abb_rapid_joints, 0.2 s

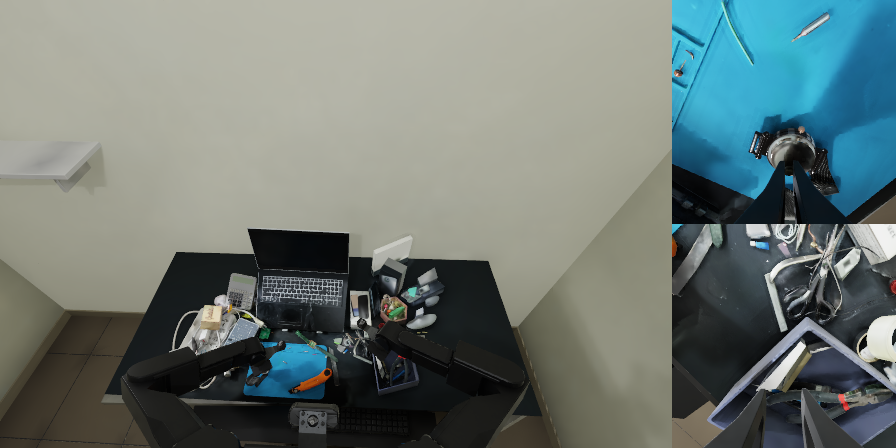R joints -63 46 86 -107 -69 -9 71, 399 -163 148, 11 14 -98, 80 -61 0, 22. L joints 54 -51 -92 94 60 -5 -63, 362 257 32, 0 0 -100, -84 -55 0, 5. Camera -55 -61 1257, 69 5 -72, 5 -100 -2
T_ROB_R: MoveAbsJ [-63.3,45.7,85.7,-106.6,-69.3,-9.3,71.1], vmax, fine, tool0;
T_ROB_R: g_MoveTo 21.7;
T_ROB_L: MoveAbsJ [54.3,-50.5,-91.9,94.3,60.1,-5.4,-63.3], vmax, fine, tool0;
T_ROB_L: g_MoveTo 4.9;

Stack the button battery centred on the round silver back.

T_ROB_R: g_MoveTo 21.9;
T_ROB_L: MoveAbsJ [54.1,-49.9,-91.8,94.3,60.6,-4.5,-64.0], vmax, fine, tool0;
T_ROB_L: g_MoveTo 0.0;
